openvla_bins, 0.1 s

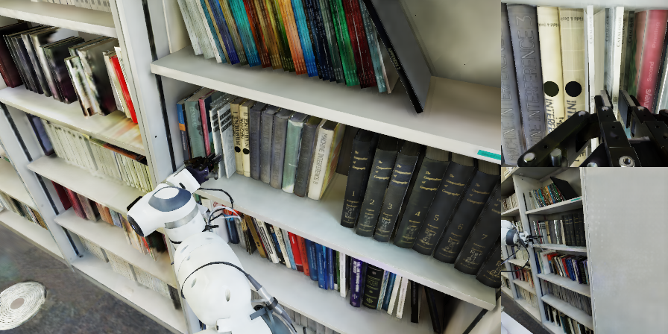R -110 -32 1047, 53 -52 67, -85 -27 46, 15. Camera 1145, 1 -79 -61

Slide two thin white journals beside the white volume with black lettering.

128 127 129 128 128 128 45
